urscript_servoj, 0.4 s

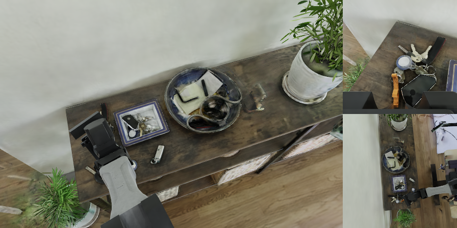R joints 12 118 76 -1 -9 -8, 496 123 19, 67 30 -68, 41 -91 0, 20. Camera 152 3 757, 47 -16 -87, -32 -95 0
servoj([0.2010, 2.0596, 1.3192, -0.0206, -0.1634, -0.1460])
rq_move(185)

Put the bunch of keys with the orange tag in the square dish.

servoj([0.2129, 2.0735, 1.3110, 0.0226, -0.1685, -0.1484])
rq_move(183)
